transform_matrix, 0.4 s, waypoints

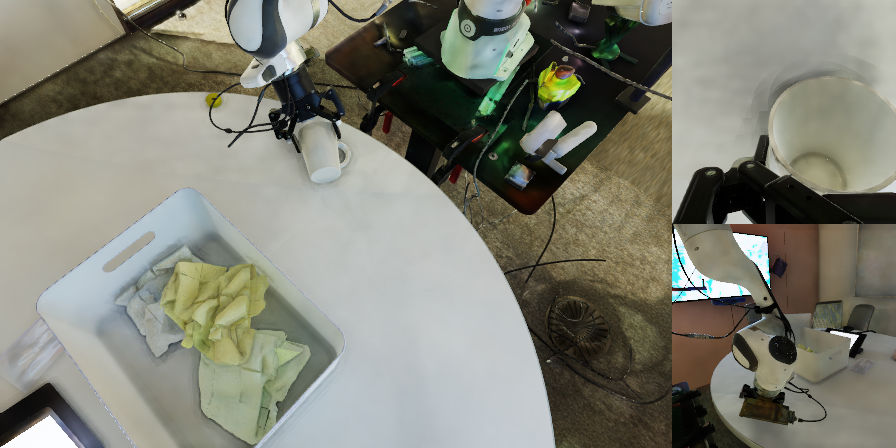R 398 -67 38, 2 57 -82, -81 50 32, 88. Camera 745 374 773, -30 -34 -89, -75 67 0
matrix: -0.592 -0.806 0.022 0.398 -0.655 0.497 0.569 -0.067 -0.469 0.322 -0.822 0.038; gripper: 0.088

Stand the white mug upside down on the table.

matrix: -0.588 -0.807 -0.057 0.400 -0.731 0.501 0.463 -0.084 -0.345 0.314 -0.885 0.069
